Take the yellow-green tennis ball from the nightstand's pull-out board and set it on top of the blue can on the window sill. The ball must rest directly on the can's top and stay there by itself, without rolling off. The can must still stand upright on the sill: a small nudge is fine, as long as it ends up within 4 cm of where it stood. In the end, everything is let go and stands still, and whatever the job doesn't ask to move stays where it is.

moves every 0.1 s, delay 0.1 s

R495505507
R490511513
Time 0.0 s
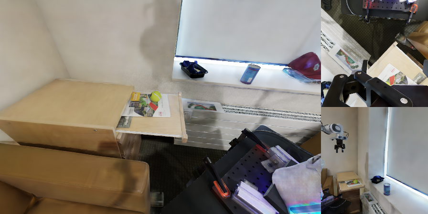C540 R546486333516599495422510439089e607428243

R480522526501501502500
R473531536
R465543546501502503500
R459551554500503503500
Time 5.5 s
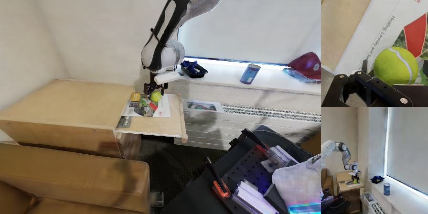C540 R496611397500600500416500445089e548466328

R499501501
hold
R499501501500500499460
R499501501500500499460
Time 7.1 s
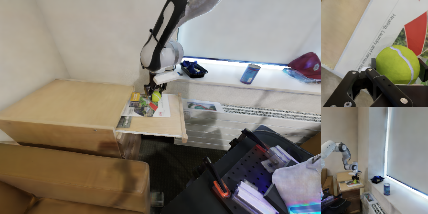C540 R495612397501600500417500445066e548467328

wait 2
R501491499
R502481498
R506462497
R511444496
R523424496
R536411494
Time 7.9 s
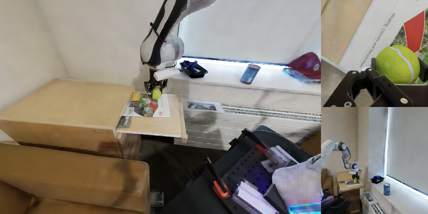C540 R496605399501600500416501445066e550463327

R551408493
R561411492
R570420492
R574428493
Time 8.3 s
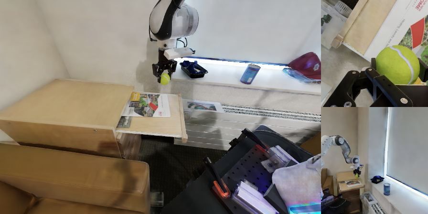C540 R509582402502600500416502446066e560448320

R577437495
R578443497
R579450499500499503490
R579454501500499504490
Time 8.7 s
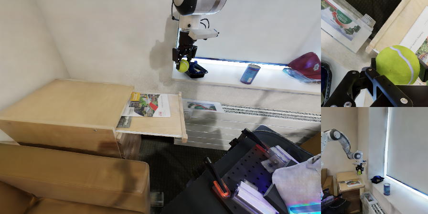C540 R533564405503600499416503446066e571437312

R579460504500499504490
R579463506500499504490
R579468509501499503490
R578472511501499503490
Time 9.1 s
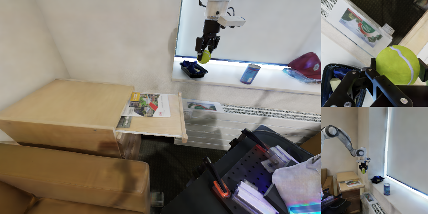C540 R559553409503600499416502446066e580432306

R578476514501499504490
R577479518501498504490
R577482522501498504490
R577485526501498503490
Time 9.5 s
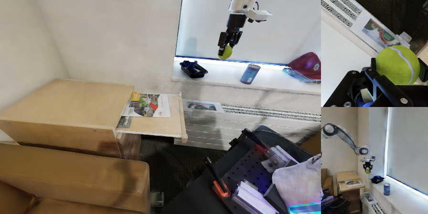C540 R586547413503600499416502446066e587431306

R576491531501498503490
R576497535501499503490
R571502536501499503490
R566505537501498503490
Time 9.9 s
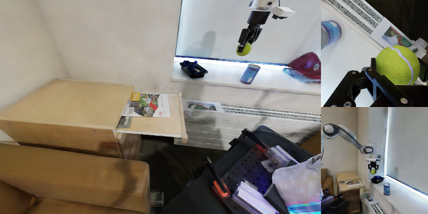C540 R612544419503600499416502446066e592433310

R556507535501498503490
R547507534501498503490
R536506530501498503490
R529504528501498502490
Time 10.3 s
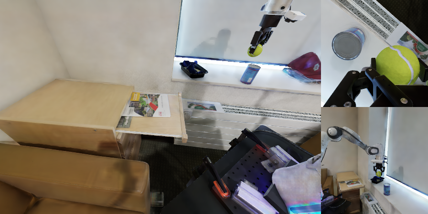C540 R632547426502600498416501446066e597439319

R520502523502498502490
R514501520502499502490
R507499516502499503490
R503498513502499503490
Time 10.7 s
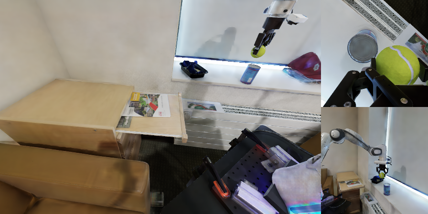C540 R640549430502600498416501446066e600444324

R500497511502498503490
R498497510503498503490
R497497509503499503490
R497497508503499503490
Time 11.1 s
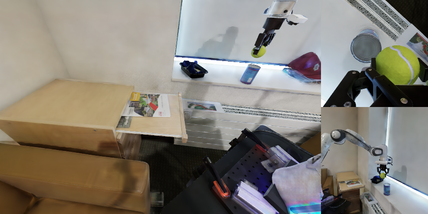C540 R641549431502600497416500446066e601445325

R497497507503499502490
R497497507502499502490
R498497507
R499498505
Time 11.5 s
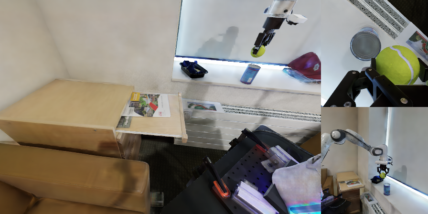C540 R640548432501600499416500445066e601445325

R500499503
hold
hold
hold
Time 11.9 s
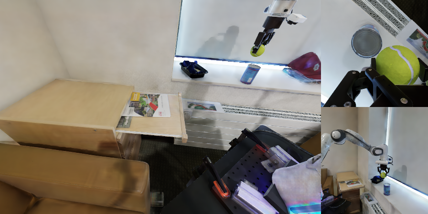C540 R640548433500600500416500445066e601446326

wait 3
R506502501
R512505504
R521510507
R527515510
R529521511
R527524512
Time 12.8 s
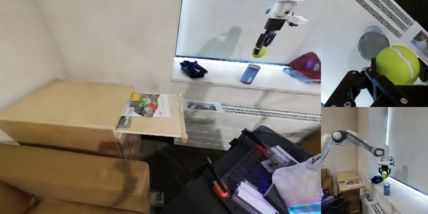C540 R645550435501600500416500445066e602449328

R521527510
R514527509
R508524508
R505521507
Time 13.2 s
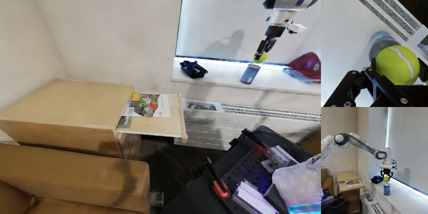C540 R651558436500600498416499445066e605454332

R503516507
R502512507
R502508506503500500490
R502506506503500500490
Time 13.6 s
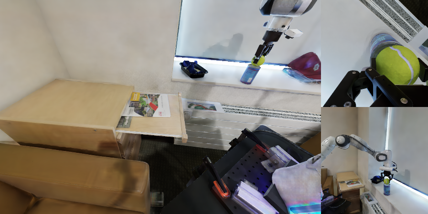C540 R652563437500600497416499445066e606457334

R502504505503500501490
R501503505
R501502505
R501502505
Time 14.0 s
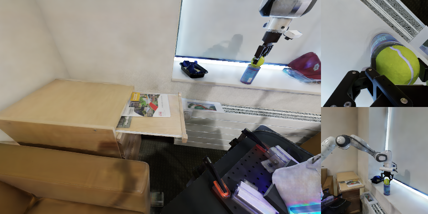C540 R652564437500600497417499445066e606458335

R501502505
R501502505
R501502504
R500501502
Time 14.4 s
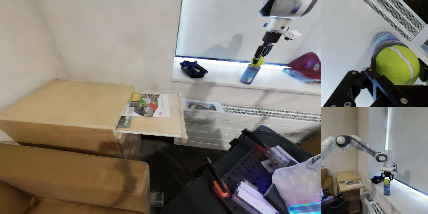C540 R652564438500600499417499445066e607458335

hold
hold
hold
hold
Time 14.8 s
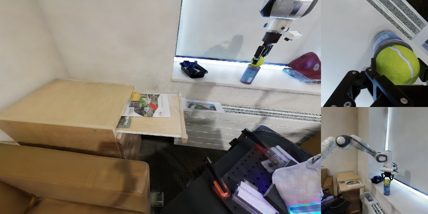C540 R652564438499600500416499445066e607458335

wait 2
R500500499500500499524
R500499499500500499524
R500499498500500499524
R500499498499500500518
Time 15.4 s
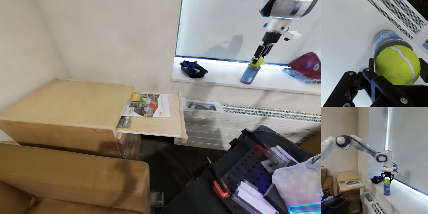C540 R652564439500600500416500445081e607458335

R500491498499500500508
R500482498
R499464497
R499448497
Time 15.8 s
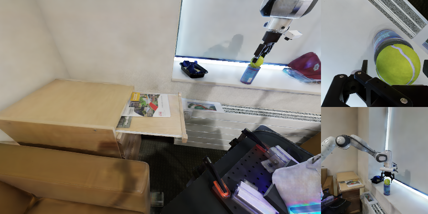C540 R652562439500600501417500445089e607456334

R500438495
R501434494
R502445493
R503456493497501499500
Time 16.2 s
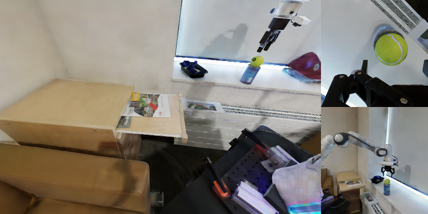C540 R651547440499600502417500444089e606453331

R503473493497501498500
R504484494497501498500
R504492494497502498500
R504495494496502499500
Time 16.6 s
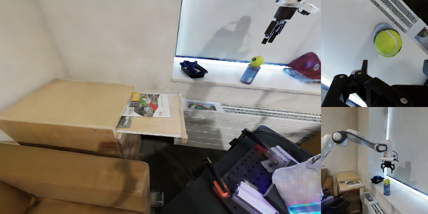C540 R651538439499600503417501444089e606450328

R503496494496502499500
R504496495497502499500
R504497496497502498500
R504497496497502498500
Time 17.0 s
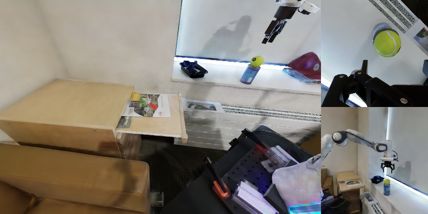C540 R651537439499600502417500444089e606450328

R503497497497502499500
R502498499
hold
R501502502
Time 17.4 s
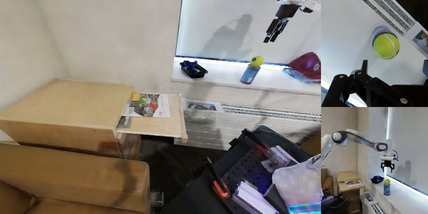C540 R652536438499600500417499445089e606450328

R501504502
R500503501
R500502501
hold
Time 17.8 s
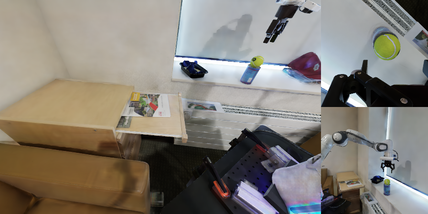C540 R652537438500600499416499445089e606451329

hold
hold
hold
hold
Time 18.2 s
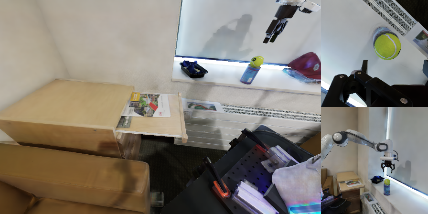C540 R652537438500600499416499445089e606451329

hold
hold
hold
hold
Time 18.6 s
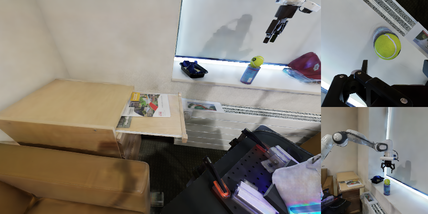C540 R652537438500600499416499445089e606451329

hold
hold
hold
hold
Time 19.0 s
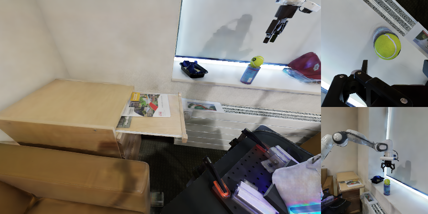C540 R652537438500600499416499445089e606451329

done
